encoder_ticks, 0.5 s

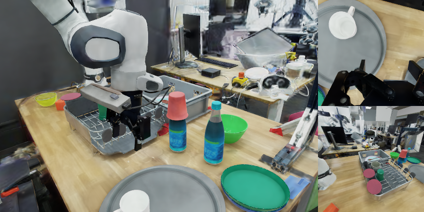R joints 0 8 -6 -141 3 140 -24, 439 -45 167, -15 4 -99, -25 97 7, 88. Camera 236 -520 515, 51 75 -42, 81 -58 -6
2052,2136,1976,447,2086,3636,1774,88

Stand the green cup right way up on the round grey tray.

2094,2088,2030,387,2152,3722,1741,88
